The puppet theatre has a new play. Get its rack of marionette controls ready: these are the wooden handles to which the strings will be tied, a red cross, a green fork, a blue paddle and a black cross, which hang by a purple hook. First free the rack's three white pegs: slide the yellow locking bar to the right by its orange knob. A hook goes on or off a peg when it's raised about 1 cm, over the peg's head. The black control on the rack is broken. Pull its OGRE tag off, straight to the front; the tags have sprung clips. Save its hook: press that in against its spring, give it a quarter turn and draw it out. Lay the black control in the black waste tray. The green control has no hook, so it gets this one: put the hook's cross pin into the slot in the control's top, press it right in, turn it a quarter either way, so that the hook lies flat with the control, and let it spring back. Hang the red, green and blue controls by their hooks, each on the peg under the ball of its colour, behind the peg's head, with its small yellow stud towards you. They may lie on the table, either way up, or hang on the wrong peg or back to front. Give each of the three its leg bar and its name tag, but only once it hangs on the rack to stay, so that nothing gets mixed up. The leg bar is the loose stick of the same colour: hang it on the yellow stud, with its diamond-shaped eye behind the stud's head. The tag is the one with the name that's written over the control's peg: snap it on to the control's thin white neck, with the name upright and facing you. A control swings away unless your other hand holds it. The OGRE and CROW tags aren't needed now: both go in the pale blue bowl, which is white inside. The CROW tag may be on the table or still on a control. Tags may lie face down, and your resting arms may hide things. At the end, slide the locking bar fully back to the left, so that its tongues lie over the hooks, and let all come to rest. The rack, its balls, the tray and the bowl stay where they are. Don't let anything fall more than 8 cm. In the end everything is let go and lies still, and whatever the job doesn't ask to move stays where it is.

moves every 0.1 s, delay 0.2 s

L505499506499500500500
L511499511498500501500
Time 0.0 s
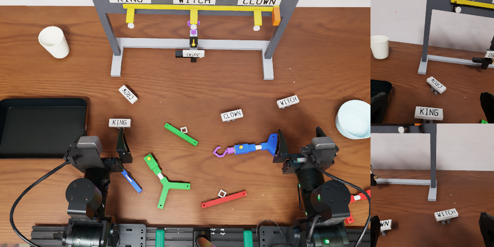C571 R574680307492510599600500508091 L455681307501512599599487501091

R499498505500500500495 L518500520495500501490
R498496510499500500495 L521498526494498502490
R497496513 L518494527494496502495
R496491520498501500487 L518485529497495501492
R495482528500503500487 L519478531499495500492
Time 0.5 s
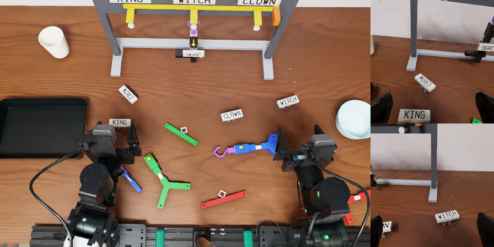C571 R573681309491512599600500509087 L464685315506523597599489496081

R495477534500504500494 L523478534499496500500
R499475525502504501500 L515480524501496500500
R499471527503504501486 L517480525501497500491
R496466533504504502486 L521478528501497499491
R493462542503504501493 L528477535500498499500
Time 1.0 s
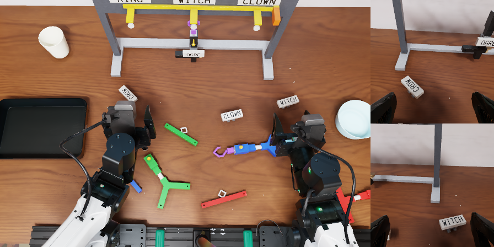C571 R570681319492518598600499508067 L472685325504531595600493498069

R496469531504503502500 L520478526
R497467531505503502485 L520480526501498499492
R495466535505503502485 L524482528499499500492
R493461543505504502493 L530482534498500500500
R495466531505503502500 L522482525
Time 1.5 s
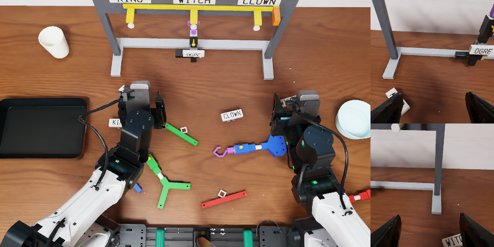C571 R567676332494522597600499506046 L482683336503537593600495499058

R496467531505503502488 L522482525500499499492
R494467535504503502488 L526483528499499500492
R492467543502503501494 L532482534498499500500
R494472531503503501500 L524482525
R495471530503503501500 L523482526500499499500
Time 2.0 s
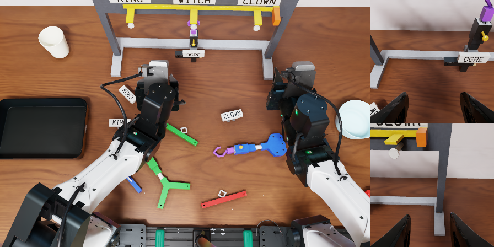C571 R564670346496523597600499504035 L492682347504544590600497497050

R494472532502503502500 L525483529499499499500
R493470536503503502500 L530483532499500499500
R495473528504503502500 L525484525
R497477519503502501500 L522484521501500499500
R498480514503502501500 L520486519500500500500
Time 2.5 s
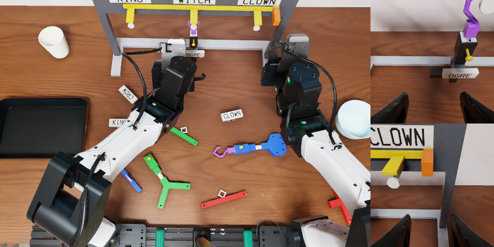C571 R562665358498525597600500502035 L500681357503549587600498497050

R498480513504502501500 L519486518
R498481512504502501500 L517486516501500499500
R498482510503502501500 L515487513
R498482509503501501500 L514487512
R498482509504501502500 L514488510502500499500
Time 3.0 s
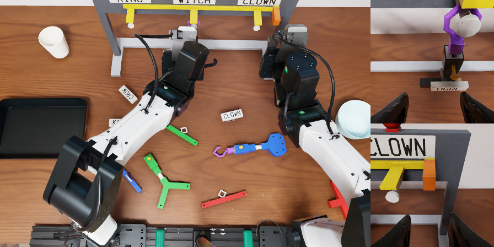C571 R562664361500526597600499501035 L505680363503552585600499497050

R498482509504501502500 L513489510
R498483509504501502500 L513489510501500499500
R498482509504501501500 L511489510
R498483508504501501500 L510489508
R498483507504501501500 L508489505
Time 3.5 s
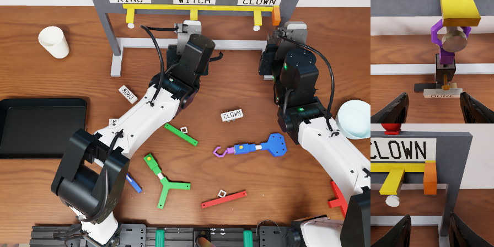C571 R561663362500526597600500500035 L507679366503554584600500497050

R498484506504501501500 L507490504
R498483506504501501500 L507490504
R498484506504501501500 L507490504
R499487505503501501500 L506492503
R500493503 L503496501
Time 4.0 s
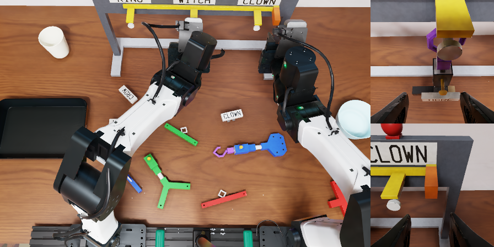C571 R561661363500524597600500500035 L509678367503553585600499497050

R500497502
hold
hold
hold
hold
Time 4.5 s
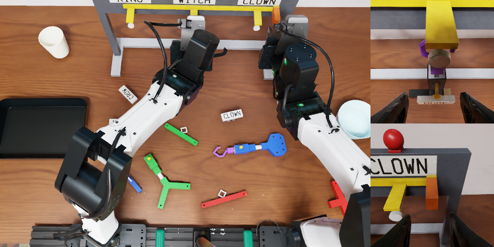C571 R561659364501523597600500499035 L510677367504552585600498497050

hold
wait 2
R500500503
R501501507
R502502515501500501495
R503504520501500501495
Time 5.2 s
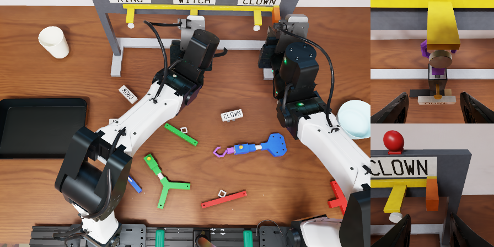C571 R561659365501522597600500499035 L509677367503552585600498497050

R502504522501500501491
R504502522501500501493
R504499517502499501494
R502498513
R504498507
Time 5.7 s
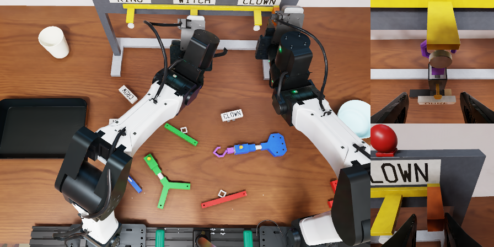C571 R561662373502523597600501498023 L509677367503552585600498497050

R507498504
R515498502
R523498501
R527499500
R531499499
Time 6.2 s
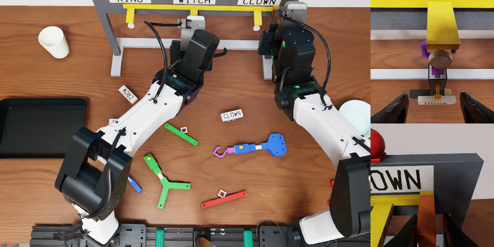C571 R563662375500522597600502500022 L509677367503552585600498497050

R532499497
R529500496
R522500495
R517500495
R514501494
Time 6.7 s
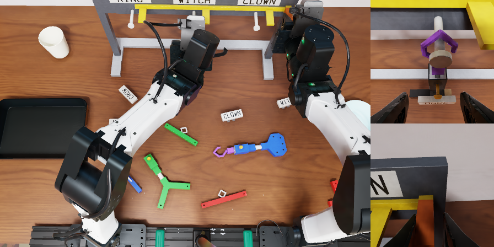C571 R571661376498522597600504501022 L509677367503552585600498497050

R513500494501502498500
R512500494501502498500
R512501494501502498500
R512500494501502498500
R512502494500502497500
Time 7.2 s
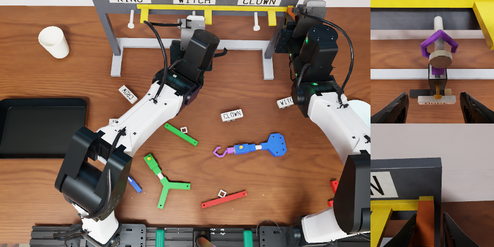C571 R571661376497522598600504502022 L509677367503552585600498497050

R509501491500502498500
R505500489
R500498480500501499504
R498495472
R498496463500500504508
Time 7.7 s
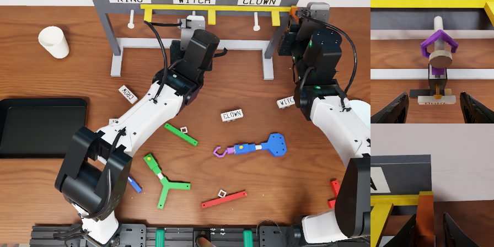C571 R574662373499522598600502500023 L509677367503552585600498497050

R497500459499500508506
R496511462497498516505
R495520467496498522500
R490525473495496526500
R484526477495495528500
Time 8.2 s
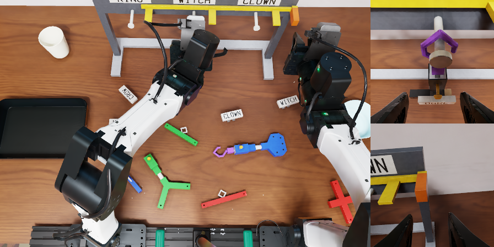C571 R576661357500521598599512498032 L509677367503552585600498497050

R479522481496494530500 L501502504
R477520483497495530500 L502504508
R473521486497495531500 L503510516501499499500
R470522488496495531500 L503516522
R464523491495494531500 L501519523
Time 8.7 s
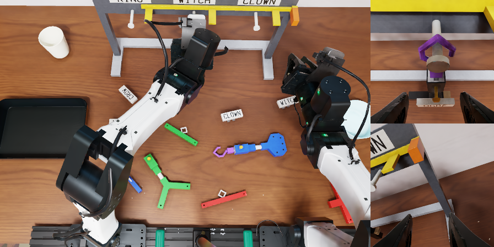C571 R573670349492523597590543497032 L511677369504551586600498497050

R461524494494494530500 L500518523
R458527498493494530505 L496511520
R457532500492494530505 L494507516
R455533503492495530500 L494505510
R454533505491495529500 L495503507
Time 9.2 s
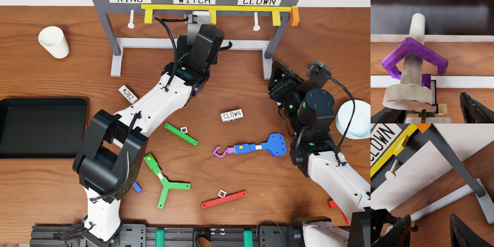C571 R561675348480519596570571501037 L513683376503551586600497498050

R467527503491497521500 L495504506
R468525505491498520500 L495504505
R465520509494499521500 L495504505
R465520509494498518500 L495504505
R464517513494499519500 L496504504
